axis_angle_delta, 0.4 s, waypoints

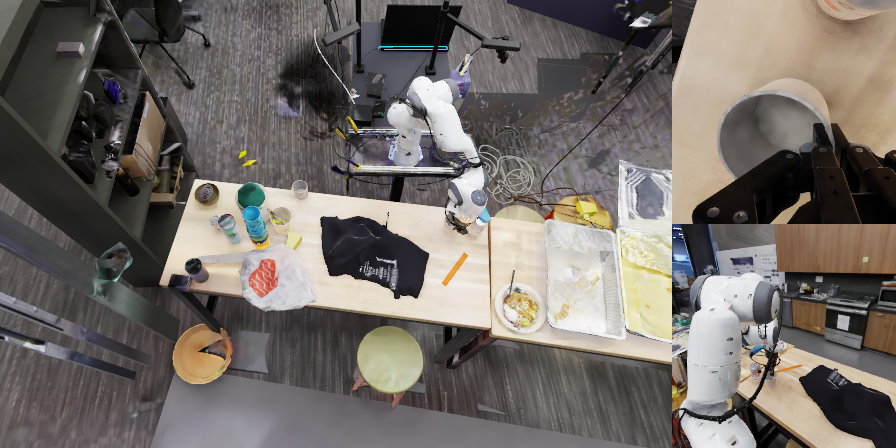R 473 193 86, -12 -2 -99, 95 30 -12, 7. Camera 1412 -373 1897, -47 0 -88, 0 100 0

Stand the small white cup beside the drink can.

position: 1.7 1.3 -2.0; rotation: -0.74 -0.16 -0.65 1.1; gripper: 0.7
